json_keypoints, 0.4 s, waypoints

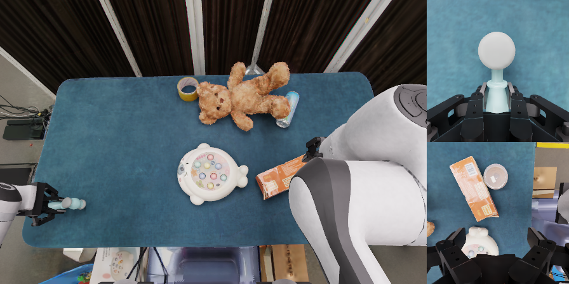R 326 -257 316, -2 0 -100, -100 0 2, 85. L 295 497 46, 3 -25 -97, -99 -10 -1, 26. Camera 207 -33 854, 37 1 -93, 0 -100 -1
{"right": {"points": [327.7, -256.7, 436.4, 378.2, -256.5, 315.6, 273.3, -256.6, 317.2]}, "left": {"points": [291.1, 526.7, 162.6, 272.2, 494.5, 46.3, 317.6, 499.1, 46.6]}}

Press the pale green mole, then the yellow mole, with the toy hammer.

{"left": {"points": [293.1, 514.6, 217.7, 286.7, 483.0, 101.6, 306.8, 485.1, 101.7]}}
